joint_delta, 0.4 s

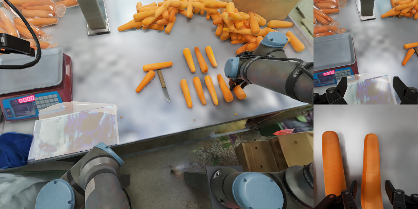R joints -92 -109 -119 -49 90 -12, 472 -450 21, -7 -1 -100, 17 -99 0, 59. L joints -46 -54 -110 -85 73 41, 373 364 431, 47 1 -88, 0 -100 -1, 87. Camera 76 1 752, 39 -1 -92, -3 -100 0

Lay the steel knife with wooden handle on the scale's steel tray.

R478578555381498479529 L500500500500500500501
